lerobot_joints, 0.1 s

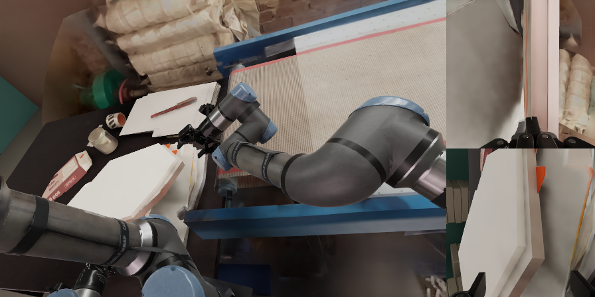R joints -33 -167 -38 -23 140 52, 462 541 236, -41 78 -47, 18 -44 -88, 87. L joints 50 -104 -148 -73 29 55, 102 699 245, 87 41 -29, 24 17 96, 2. Camera -7 5 899, 53 44 -73, 26 -90 -35
{"right_j1.pos": -32.9, "right_j2.pos": -167.0, "right_j3.pos": -37.6, "right_j4.pos": -22.8, "right_j5.pos": 140.2, "right_j6.pos": 52.2, "right_grip.pos": 100, "left_j1.pos": 50.1, "left_j2.pos": -103.7, "left_j3.pos": -148.0, "left_j4.pos": -72.9, "left_j5.pos": 29.4, "left_j6.pos": 55.1, "left_grip.pos": 3}

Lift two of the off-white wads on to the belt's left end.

{"right_j1.pos": -32.9, "right_j2.pos": -167.0, "right_j3.pos": -37.6, "right_j4.pos": -22.8, "right_j5.pos": 140.2, "right_j6.pos": 52.2, "right_grip.pos": 100, "left_j1.pos": 50.8, "left_j2.pos": -103.0, "left_j3.pos": -149.7, "left_j4.pos": -71.8, "left_j5.pos": 29.4, "left_j6.pos": 54.4, "left_grip.pos": 0}
